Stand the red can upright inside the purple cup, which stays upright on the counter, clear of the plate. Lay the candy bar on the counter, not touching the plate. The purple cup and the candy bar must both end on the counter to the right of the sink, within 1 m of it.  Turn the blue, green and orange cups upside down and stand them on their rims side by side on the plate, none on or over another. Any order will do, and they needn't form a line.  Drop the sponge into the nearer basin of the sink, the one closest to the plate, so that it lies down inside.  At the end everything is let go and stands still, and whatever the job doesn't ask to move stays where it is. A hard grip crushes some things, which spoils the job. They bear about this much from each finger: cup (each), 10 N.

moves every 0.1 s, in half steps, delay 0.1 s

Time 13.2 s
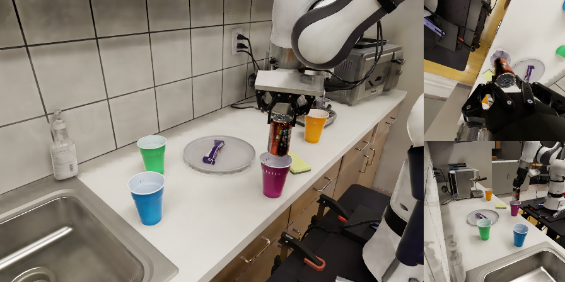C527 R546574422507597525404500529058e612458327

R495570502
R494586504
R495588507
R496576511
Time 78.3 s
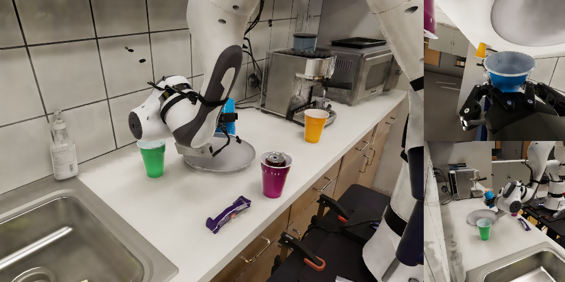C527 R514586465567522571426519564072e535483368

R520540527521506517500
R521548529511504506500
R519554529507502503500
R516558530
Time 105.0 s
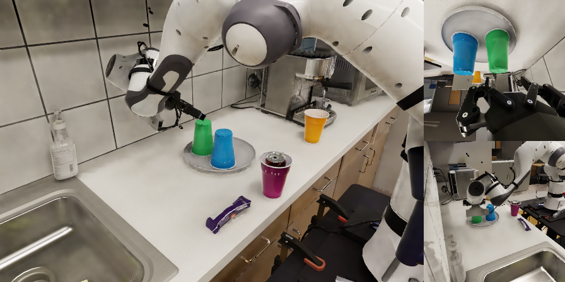C527 R489593485563562546442498582086e527502377

R532488472474502558500
R540488473479504561500
R547488473484506560500
R559488473488512560500
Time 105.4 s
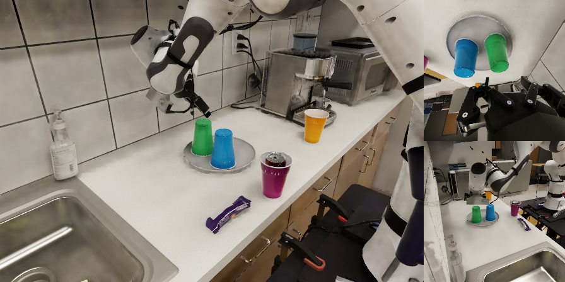C527 R494591486544581540445489583086e537487378

R570488473492518559500
R582488476494522555500
R591488479495526554500
R572488480495522541500
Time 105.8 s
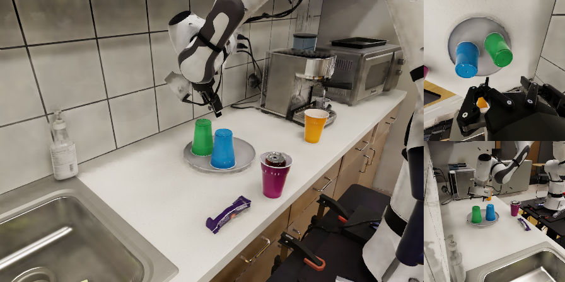C527 R504590486524590535456478587086e549475379

R575486483494522538500
R576488486494524538500
R572488491494522534500
R581488495494520534500
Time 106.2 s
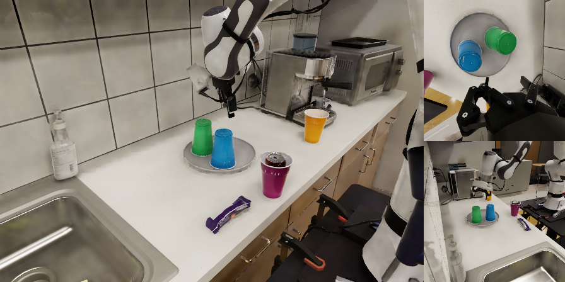C527 R515590485512594532472473592086e559468378

R584486498491518535500
R580486498491516535500
R585486500493514536500
R589484502492514538500
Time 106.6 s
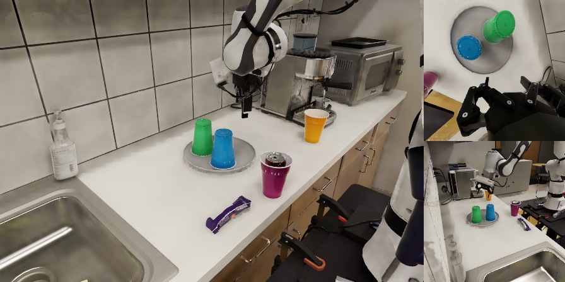C527 R528590486500596527486473595086e568465379

R585486502493514536500
R588484504495512536500
R590484506495512536500
R585484507497512535500
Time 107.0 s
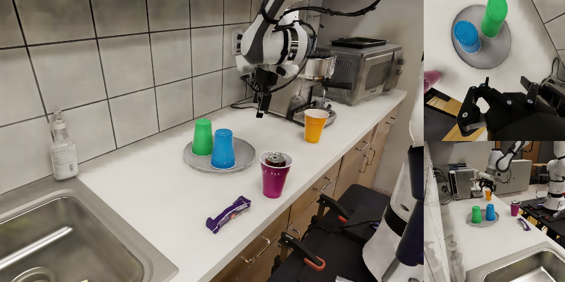C527 R541591486485596522499477597086e576462380

R589486508497512535500
R588486506498510538500
R580486505498508538500
R581484505500508539500
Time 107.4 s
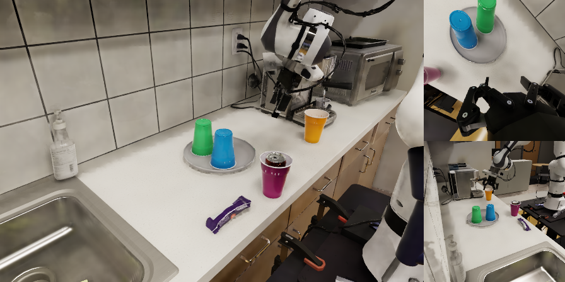C527 R555591487471593522510480597086e582462381

R583484508501510541500
R573482511502510539500
R578482515504510540500
R580482520508510541500
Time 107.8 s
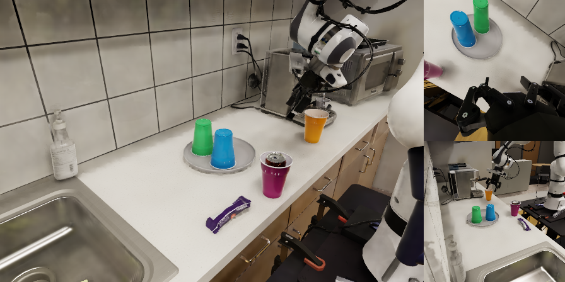C527 R568592486456587522519485597086e588461382

R572484523509510538500
R579488528511512538500
R584492532512512541500
R573496534512510535500
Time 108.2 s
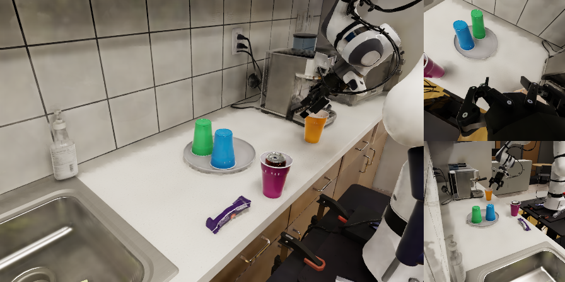C527 R579590486442577527527487595086e594462384

R582500538516514536500
R588502540517516539500
R571502538516514532500
R584504538518516532500
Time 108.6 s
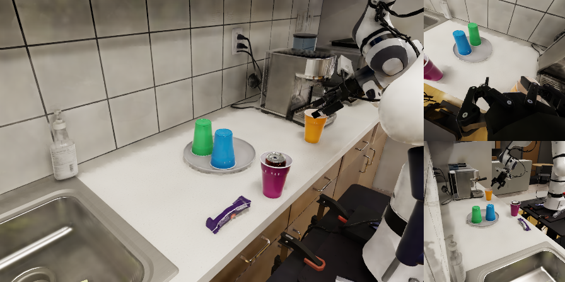C527 R589590486431563534536489593086e599464388

R589504540520520538500
R589508540520524542500
R595516538520528544500
R582542542517530541500
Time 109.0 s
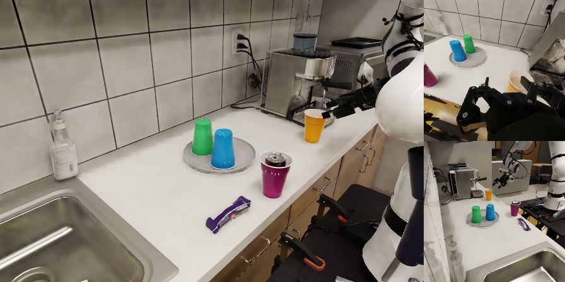C527 R599591488424546545547492588086e605469394

R570564546512530535500
R553568546509526527500
R538570547508520518500
R530560546508516512500
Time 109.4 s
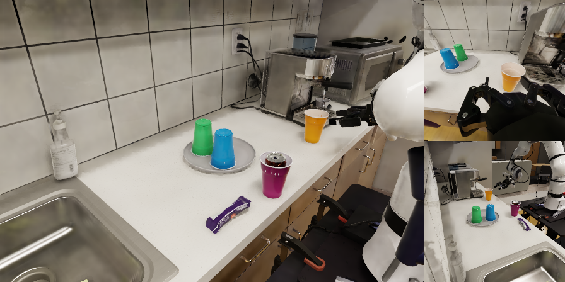C527 R608599490424531557560499580086e612478403

R526550544509514510500
R526538540508512507500
R528532534509512505500
R528526532509510504500
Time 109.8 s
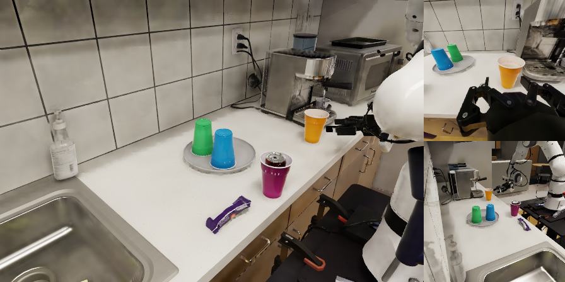C527 R608606493426527561564502577086e614485409

R529522530507510503500
R528520528508510501500e527528513
R526518527508508501500e525528512
R528520528508510501500
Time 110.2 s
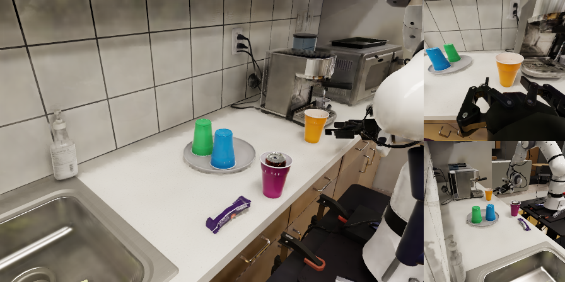C527 R609610494427525563566502575086e616488411

R529518526506508500500
R527514525506508500500
R523508524507506498500
R523504524507506498500
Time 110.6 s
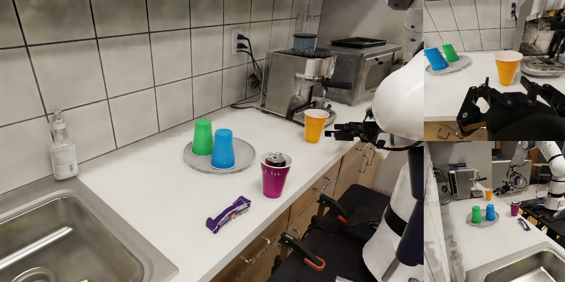C527 R609611495427524564567503574086e617489411

R524502522507506498500
R524502522507506498500
R520504516504504500500
R514506509
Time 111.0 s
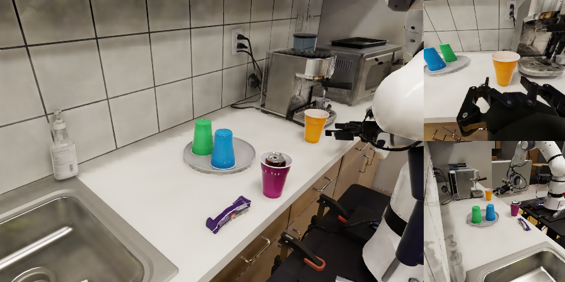C527 R611611496429524566568501573086e618490412

R507504505
hold
hold
R496496499
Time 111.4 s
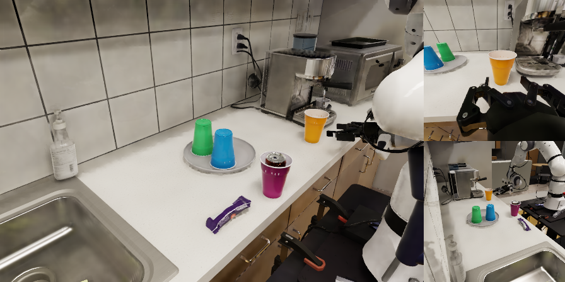C527 R612612497429523567569501573086e619492412

R498496499
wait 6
R481516516
R466532534
R462538537
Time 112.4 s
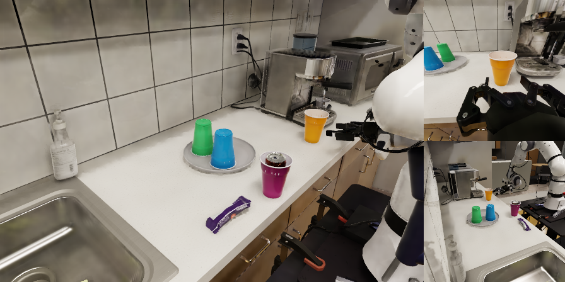C527 R611612498429522567569501573086e618492413

R457542541
R458538544
R460530545
R462524543
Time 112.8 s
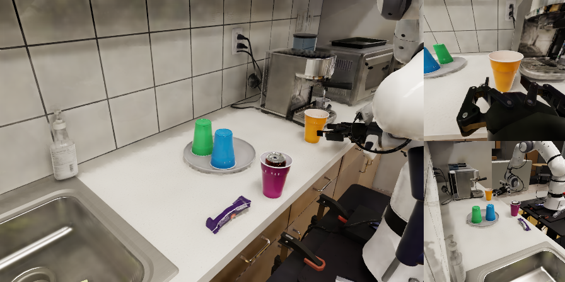C527 R605615504428520567568501573086e616495415

R468520539
R475520533
R481520527
R488520521
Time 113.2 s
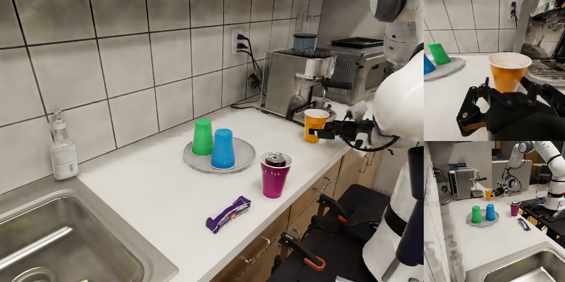C527 R599615509428520567568500573086e614496417

R492520516495502496500
R495520513494502498500
R496520511494502498486
R499520508494502498486
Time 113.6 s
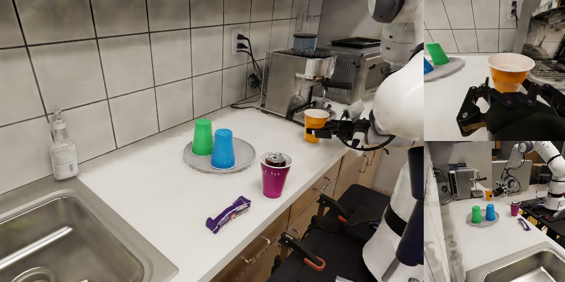C527 R598615510428520567568499573085e613497417

R499520508494502498489
R500518506494502498500
R500518506494502498500
R498518506494502498500
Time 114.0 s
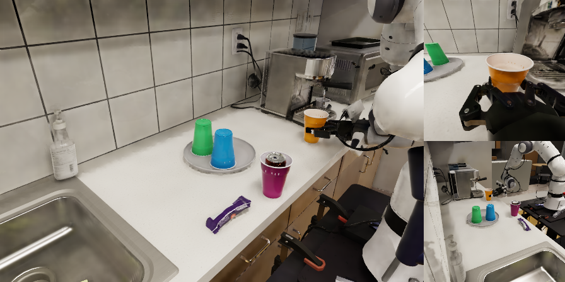C527 R598615511429520567568499573072e613497417

R499518504
R500518500
R501516498
R499512497
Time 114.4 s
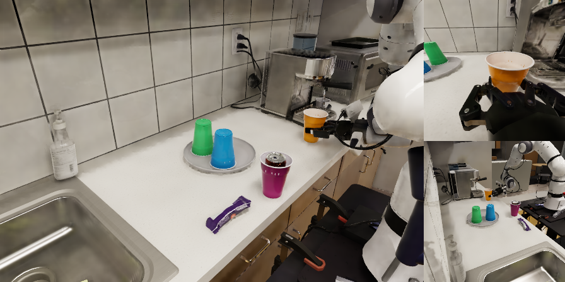C527 R598617511429523567569500573072e613497418

R499496502
R501460503
R501430503
R502398501
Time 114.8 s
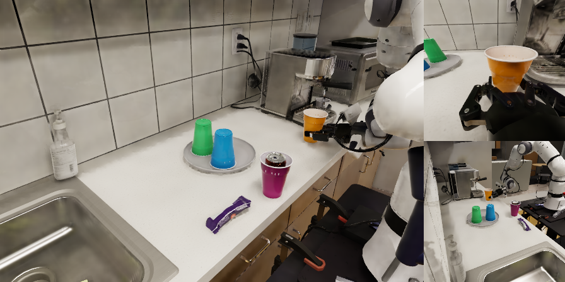C527 R598619512429524567569501572072e612498418

R500372494
R497364484
R495366473
R493402467
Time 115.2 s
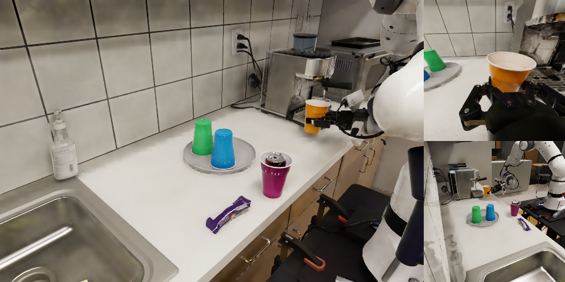C527 R599605516430521568570500572072e611491414

R493436463
R493466463
R495484464
R495488468
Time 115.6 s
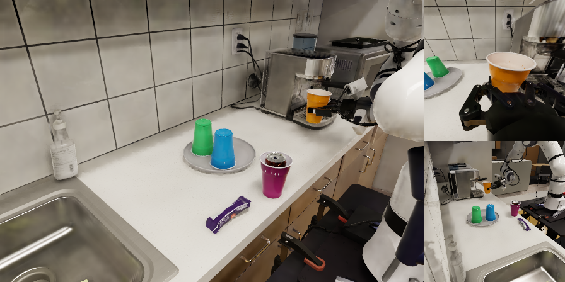C527 R598597515430522568570500571072e610484410

R496486471
R496482477
R497482484
R497486490
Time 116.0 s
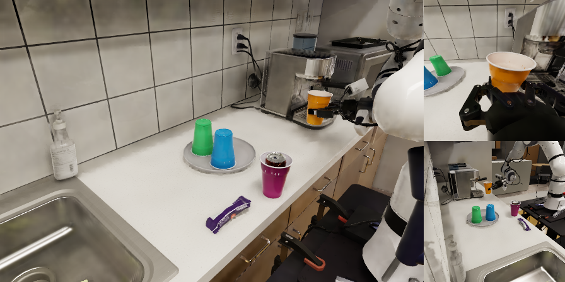C527 R598597512430523567569501572072e610483409

R497494497
hold
R499504502
R501504503
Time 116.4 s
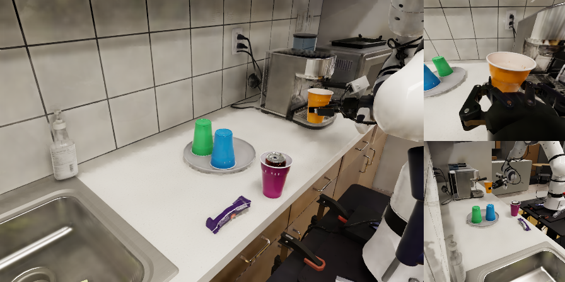C527 R598595511429523567569500572072e609481407

R500504504
R500504504
R500504504
R500504504
R500504504
R500504504
R500504504
R472504496500490500500
R443502487500482500500
R424502482500476500500
R410500479497476501500
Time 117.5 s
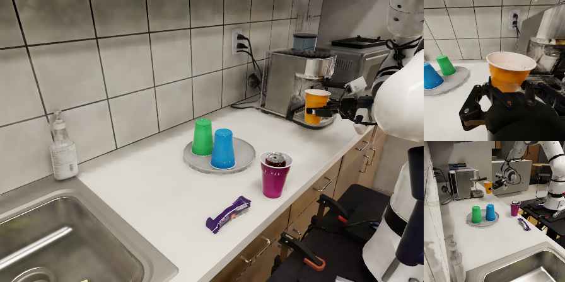C527 R593595509426523563565501576072e608481408

R406500477494478500500
R405500475492480499500
R429498479494486498500
R430496476494480498500
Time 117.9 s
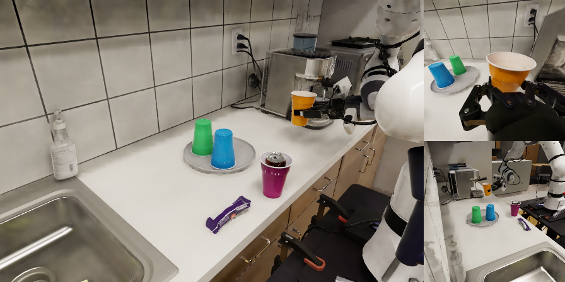C527 R579596506419524554556503583072e605482408

R427498472494474498500
R427496472496472499500
R420492474498464499500
R414494474501456503500
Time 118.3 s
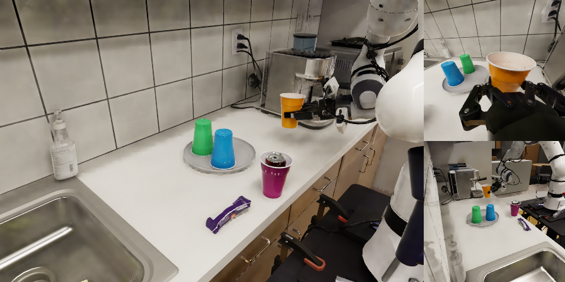C527 R568597502413525542544504590072e602482409

R415498476501450503500
R416504479502448505500
R417508481502446505500
R417510483502446505500
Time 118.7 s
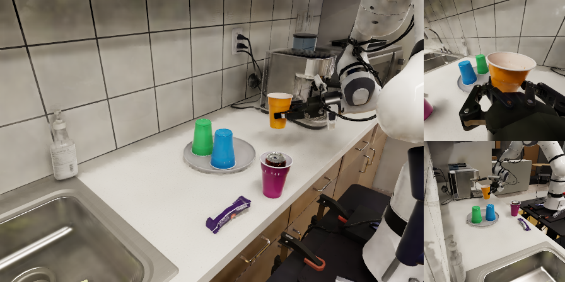C527 R555595496405524519520504598072e600485412

R412510484503446503500
R409508485503446503500
R434506492501462503500
R434504494501462503500
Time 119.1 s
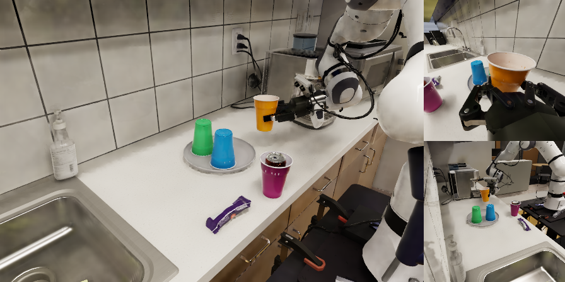C527 R542596491403523493493503600072e596492417

R431502489503460503500
R445498494503466503500
R434500492503464503500
R425498489501460503500
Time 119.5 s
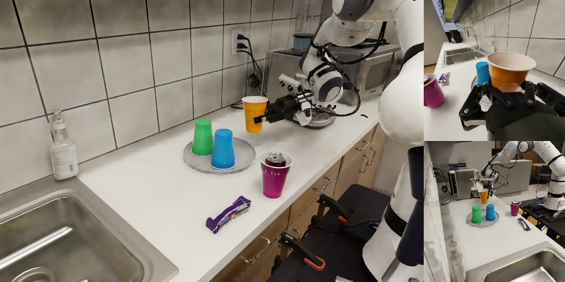C527 R532597488406522475475502597072e593498420

R437498491501466503500
R431500491501460503500
R427500489503456503500
R448500497542456525500
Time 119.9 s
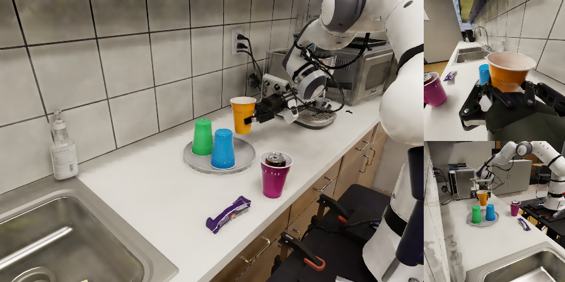C527 R522596484412522457457502590072e588504423

R467502507578460547500
R489502511607464568500
R506498513618466579500
R510494512624466586500
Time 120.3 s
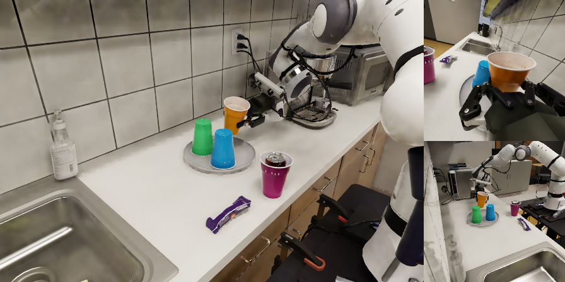C527 R515598483418523447443462573072e586510425

R508490512627466587500
R505490510629466588500
R501490509629466588500
R500492511630468586500
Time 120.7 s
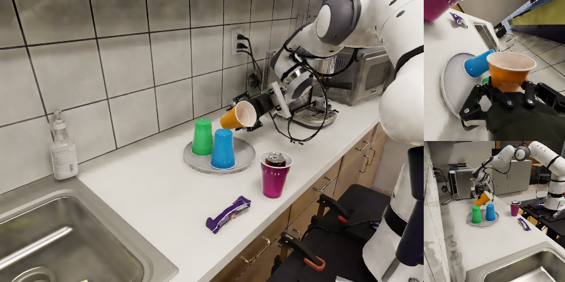C527 R517597483418522447462410522072e588512425

R499494513630470586500
R499496515632470586500e537510503
R499496515632470586500e537510503
R498494516631470588500
